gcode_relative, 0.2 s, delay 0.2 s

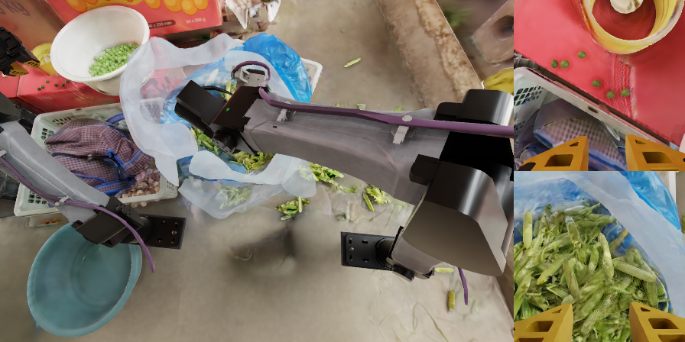R 303 41 307, 73 -8 -68, -13 -99 -1, 33. L 396 663 327, 25 23 -94, 70 -71 1, 20. Camera 25 -16 737, 28 7 -96, 9 -99 -5

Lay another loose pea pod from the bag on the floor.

T1 G91 G1 X-1.5 Y36.7 Z-20.4 A-0.1 B-1.3 C-0.4 S33.7
T2 G91 G1 X4.9 Y2.4 Z-16.6 A0.0 B0.1 C1.4 S20.1
